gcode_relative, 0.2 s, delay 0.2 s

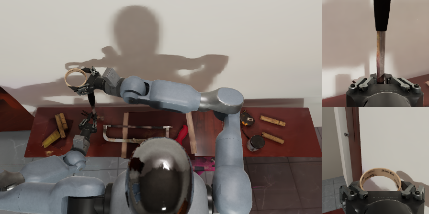R 487 358 396, 34 89 -31, 93 -36 0, 88. L 460 345 90, 94 -10 -31, -15 -98 -14, 18. Camera -45 5 1269, 42 -1 -91, 1 -100 2

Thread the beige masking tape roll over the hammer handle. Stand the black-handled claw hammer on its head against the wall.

T1 G91 G1 X0.4 Y5.7 Z-5.5 A0.0 B0.0 C0.0 S75.3
T2 G91 G1 X0.8 Y4.2 Z-7.5 A-5.1 B0.5 C5.1 S0.0
